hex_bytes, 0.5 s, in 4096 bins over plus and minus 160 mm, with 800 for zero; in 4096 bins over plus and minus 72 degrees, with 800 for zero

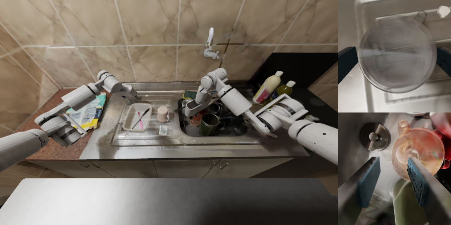R 164 597 487, 0 98 19, 85 -10 51, 33. L -293 565 650, 7 86 51, 99 0 -14, 94. Base. Head 0 49. Camera 614, 0 75 66, 100 0 0

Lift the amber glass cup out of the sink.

7F67ECA487FA80E7F1A8D7F88375A97FB7FF80600D800800800800800
